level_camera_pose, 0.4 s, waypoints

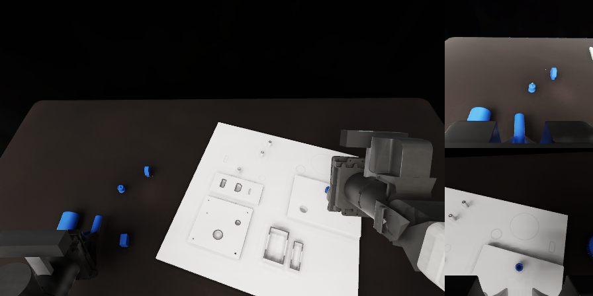R 232 492 236, 4 73 68, 100 0 -6, 31. L -266 530 169, -1 34 94, 100 0 1, 11. Camera 559, 0 80 59, 100 1 0
R558623309504573568600500494031 L434632292499534594600500501011

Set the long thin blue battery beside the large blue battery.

R558622309503571570600500495031 L434634293500530595600500501000
